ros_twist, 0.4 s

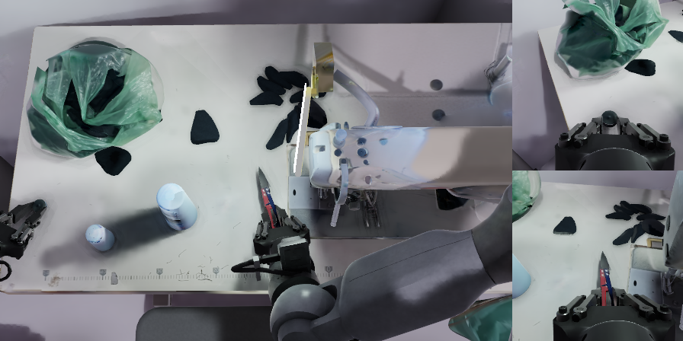R 398 -47 32, 70 14 -70, 20 -98 0, 18. L 411 373 18, 69 -33 -64, -43 -90 0, 22. Camera 110 -16 1091, 32 0 -95, -1 -100 0

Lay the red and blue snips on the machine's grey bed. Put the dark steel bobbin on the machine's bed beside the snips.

right_twist: {linear: {x: -0.099, y: -0.078, z: 0.022}, angular: {x: 0.09, y: -0.04, z: -0.08}}
right_gripper: {position: 0.000}
left_twist: {linear: {x: -0.040, y: -0.074, z: 0.086}, angular: {x: 0.01, y: 0.00, z: -0.03}}
left_gripper: {position: 0.000}
